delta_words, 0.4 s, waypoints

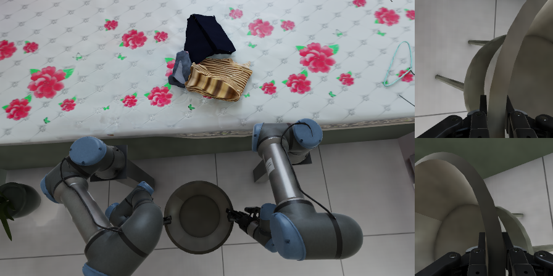R 100 1340 48, -55 69 46, 80 59 7, 19. L -220 1342 11, 38 89 24, 90 -41 10, 18. Camera 1106, -1 95 32, 100 1 0

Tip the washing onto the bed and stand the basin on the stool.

R left 2 down 12 near 2 tipaway 0 close 19 L left 2 down 12 near 2 tipaway 0 close 18
